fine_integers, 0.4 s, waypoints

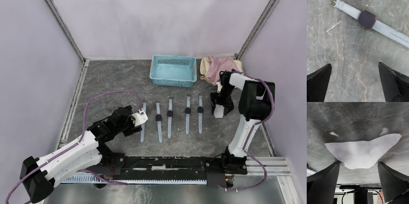R 311 -322 12, -19 2 -98, -9 -100 0, 69. L 198 199 92, 63 -32 -71, -76 -46 -46, 86. Camera -128 25 869, 50 6 -87, 6 -100 -3
31096,-32241,1151,-31154,1477,2974,6875,19784,19873,9250,-23372,15811,-11544,8563

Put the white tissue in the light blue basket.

31122,-32222,648,-31163,1477,2921,5128,19790,19872,9241,-23370,15802,-11558,8575
